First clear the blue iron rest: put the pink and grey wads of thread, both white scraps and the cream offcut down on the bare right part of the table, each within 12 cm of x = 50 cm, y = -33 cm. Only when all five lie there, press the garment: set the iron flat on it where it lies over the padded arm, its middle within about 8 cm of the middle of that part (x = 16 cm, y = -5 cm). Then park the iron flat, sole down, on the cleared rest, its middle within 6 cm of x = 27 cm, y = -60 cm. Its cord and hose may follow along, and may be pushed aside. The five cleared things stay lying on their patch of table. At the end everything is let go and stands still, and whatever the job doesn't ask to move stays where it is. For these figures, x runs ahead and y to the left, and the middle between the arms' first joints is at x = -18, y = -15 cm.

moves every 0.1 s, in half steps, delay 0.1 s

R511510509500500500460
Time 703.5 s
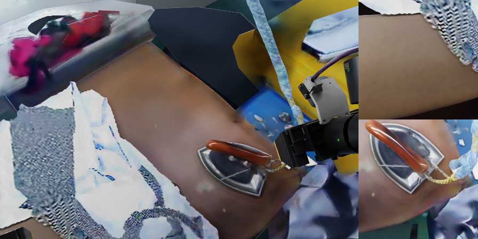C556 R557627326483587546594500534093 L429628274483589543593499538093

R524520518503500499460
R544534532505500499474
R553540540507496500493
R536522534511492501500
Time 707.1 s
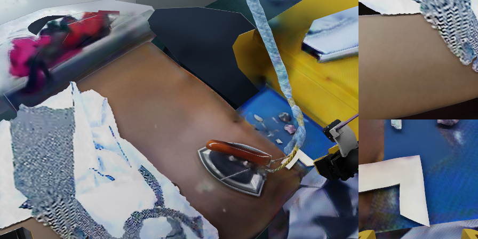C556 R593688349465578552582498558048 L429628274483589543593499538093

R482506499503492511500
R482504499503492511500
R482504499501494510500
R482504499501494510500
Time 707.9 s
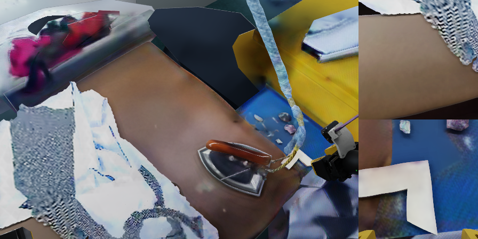C556 R591688349460575552580501560048 L429628274483589543593499538093

hold
hold
hold
R493518512500498500493
R486532524500496500493
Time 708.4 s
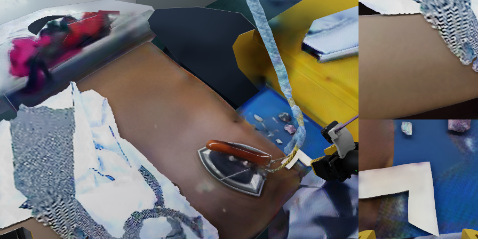C556 R590689349460575552580501560047 L429628274483589543593499538093

R485536526
R484534523
R490526522501498498500
R495526518
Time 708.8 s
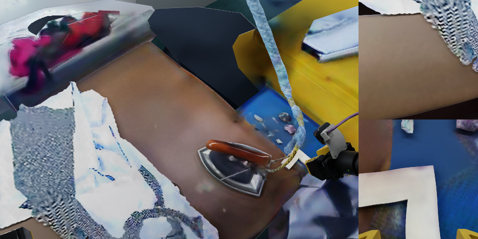C556 R588694352458575551578501563042 L429628274483589543593499538093

R494526515
R496518511
R495516509
R496518507
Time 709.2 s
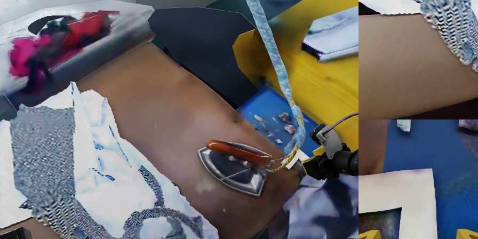C556 R588698353457575551577500564042 L429628274483589543593499538093

R497520505
R498520503
R498518503
R498512503
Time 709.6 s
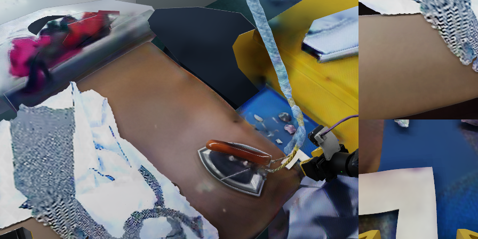C556 R588700354457575551577500564042 L429628274483589543593499538093

R496508502
R496506502
R497506501
R497504501
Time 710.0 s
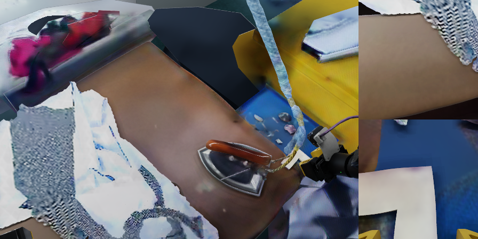C556 R588701354457574551577500564042 L429628274483589543593499538093

R497506501
R497506501
R500504500
R503504499
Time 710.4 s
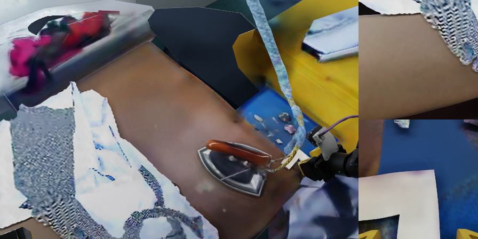C556 R587701354457574551577501563042 L429628274483589543593499538093

R504504498
R504504498
R504504498
R504504498
R504504498
R504504498
R504504498
R504504498
R504504498
R504504498
R504504498
R501502498
R501502498498500499460
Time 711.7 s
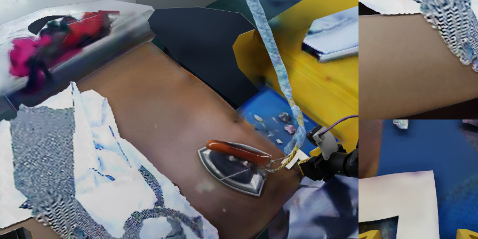C556 R587701355457574551578501563042 L429628274483589543593499538093

R501502498500500500460
R499502497497500501473
R498502496497498501472
R499502495497498501472
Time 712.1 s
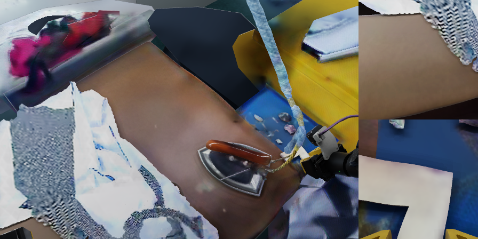C556 R587701355458575552578500563029 L429628274483589543593499538093

R498502496
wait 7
R499488497
R499474497
R498458496
R499440497
R501416498
R501390503504500500490
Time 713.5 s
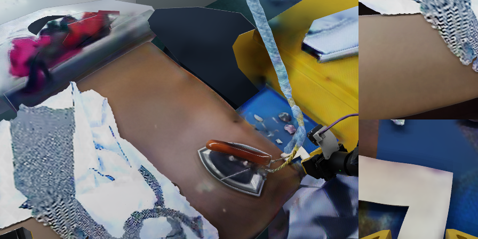C556 R588700353459578548579503562029 L429628274483589543593499538093

R531360515514508496490
R560340520519518490490
R577330523522528485490
R559368513517524491490
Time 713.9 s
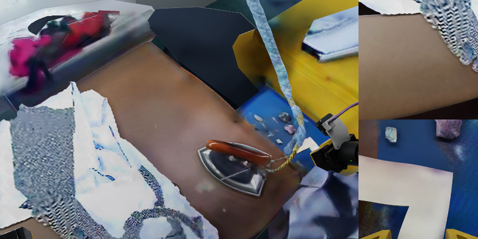C556 R595685355467579553582496557029 L429628274483589543593499538093

R557370509517526491490
R542356508518526492490
R541326509521530491490
R527342509525522493490
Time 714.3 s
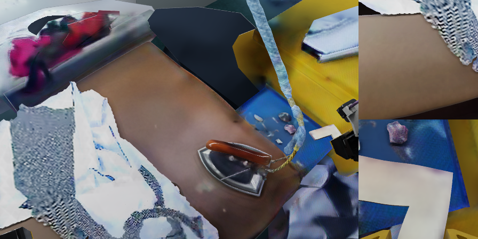C556 R602674356478579557588491547029 L429628274483589543593499538093

R504334505526520494490
R482338495523520499490
R455324490522516501490
R456348493522510501490
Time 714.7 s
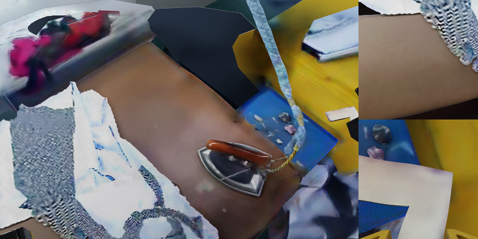C556 R604657357489576564592485535029 L429628274483589543593499538093

R438350488521506503490
R419370472515504506490
R392372464511500509490
R413390467512498507490
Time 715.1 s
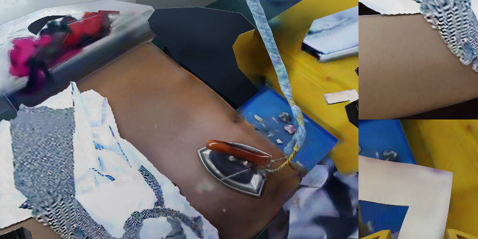C556 R595642357491574566593483532029 L429628274483589543593499538093

R422410463510496506490
R428434461505496507490
R425446462503494506490
R411446463505490507490
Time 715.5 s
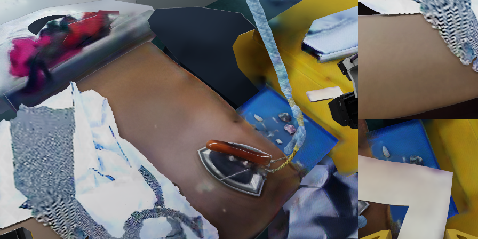C556 R583636353487576563593486535029 L429628274483589543593499538093

R412446464505490507490
R426448469507492508490
R424458475504492509490
R421464480504492509490
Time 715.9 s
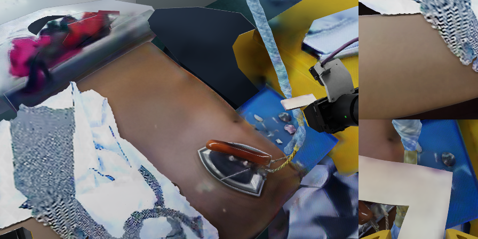C556 R568638349482581556590491542029 L429628274483589543593499538093

R432462486506492510490
R429468496506492510490
R428478505501494510490
R428482509501494510490
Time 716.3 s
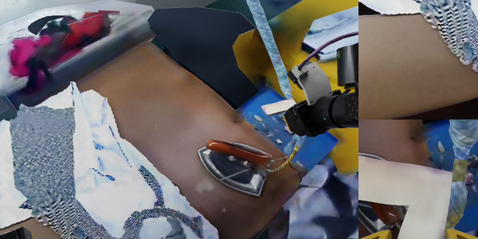C556 R557639347478582552588494547029 L429628274483589543593499538093

R425490522501496510490
R430492529502498508490
R423490539506498510490
R423490550507500511490
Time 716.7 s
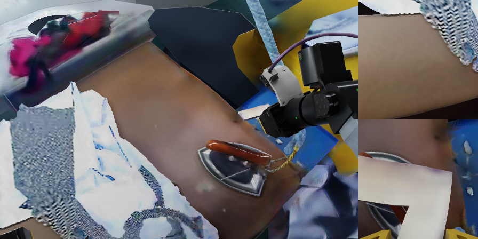C556 R548645349477586545587497550029 L429628274483589543593499538093

R424488560512504511490
R427484567516506512490
R431486573521510512490
R432486579523512513490
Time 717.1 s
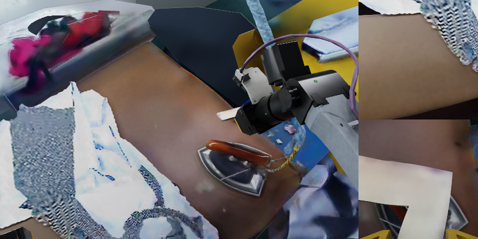C556 R537652354477589540587500550029 L429628274483589543593499538093

R438484580523512513490
R440486585524514514490
R442486589524516514490
R445484584524514514490
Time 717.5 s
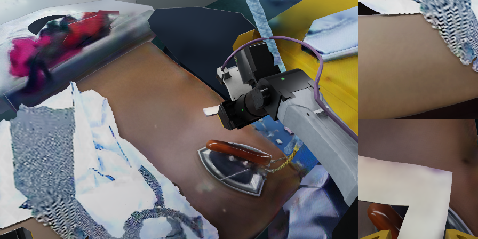C556 R530660363480589542589499545029 L429628274483589543593499538093

R446486587527516513490
R449488589527518513490
R453482582527516513490
R457486588526516515490
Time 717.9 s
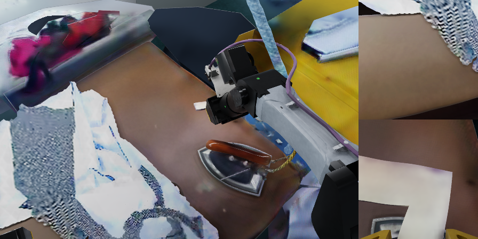C556 R523668373485587546593496537029 L429628274483589543593499538093

R460490590526518515490
R461484584526516515490
R463492585526516515490
R464494588526518515490
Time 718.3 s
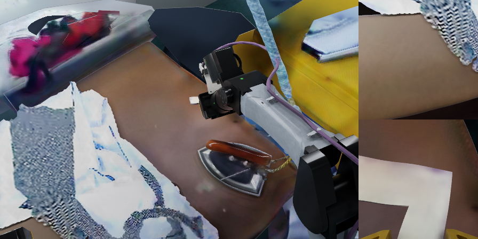C556 R521675381489586550595495530029 L429628274483589543593499538093

R466486584528516516490
R470494584528516516490
R472498585528518516490
R471488583527514518490
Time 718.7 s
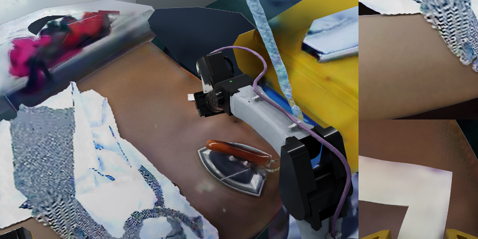C556 R520683389492584554597495522029 L429628274483589543593499538093

R475498580525514517490
R480504579525514517490
R481500577526514515490
R485504563524510514490
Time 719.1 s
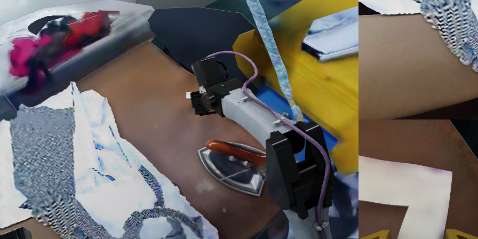C556 R518692396495582557599496515029 L429628274483589543593499538093

R486498549523506513490
R487488543522504515490
R487492534518502513490
R490504526515502511490
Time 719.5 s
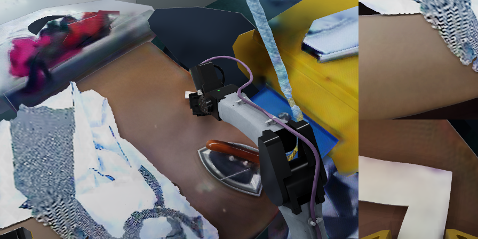C556 R517696400495579561599497512029 L429628274483589543593499538093

R490510522511502509490
R493506521511502509490
R492500523511500509490
R493496524511500509490
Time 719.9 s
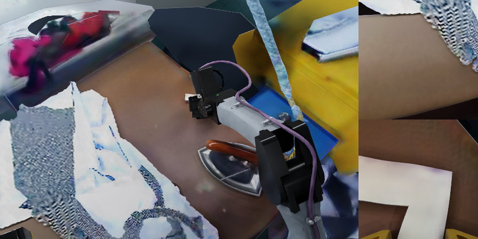C556 R517700400495579561599497511029 L429628274483589543593499538093

R492496523511500509490
R491500520511500509490
R492502518509500508490
R493502517508500507490
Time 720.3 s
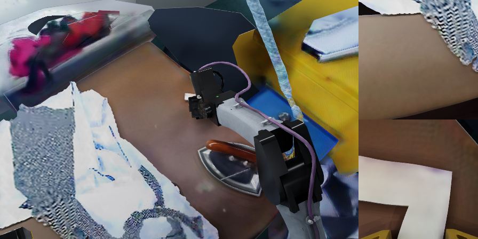C556 R517701401495578563599498511029 L429628274483589543593499538093

R494502515506500506490
R493502512505500507524
R494502510505500507524
R494500510505500507520
